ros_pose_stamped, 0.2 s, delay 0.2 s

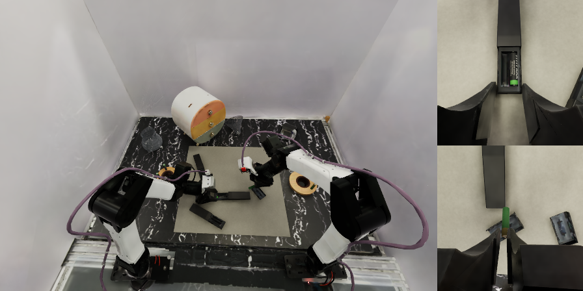R 292 -129 80, -1 58 -81, 100 1 -1, 9. L 271 45 22, 1 -91 -42, -100 -1 -1, 34. Camera -81 8 817, 62 2 -78, -1 -100 -3
right_pose: {position: {x: 0.2919, y: -0.1293, z: 0.0804}, orientation: {x: -0.672, y: -0.675, z: -0.212, w: 0.219}}
right_gripper: {position: 0.0092}
left_pose: {position: {x: 0.2707, y: 0.0446, z: 0.0217}, orientation: {x: 0.596, y: -0.594, z: 0.385, w: 0.379}}
left_gripper: {position: 0.0335}

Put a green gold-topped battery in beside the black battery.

right_pose: {position: {x: 0.2822, y: -0.0615, z: 0.0843}, orientation: {x: -0.627, y: -0.635, z: -0.321, w: 0.315}}
right_gripper: {position: 0.0000}
left_pose: {position: {x: 0.2707, y: 0.0446, z: 0.0217}, orientation: {x: 0.596, y: -0.593, z: 0.386, w: 0.379}}
left_gripper: {position: 0.0176}
